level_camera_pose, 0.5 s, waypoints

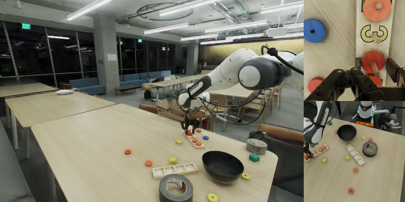R 254 482 919, 0 100 0, -99 0 -17, 44. Camera 508, 0 26 96, 100 1 0
R563620480500600500401500483044

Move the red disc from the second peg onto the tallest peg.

R564617479500600500401500483020
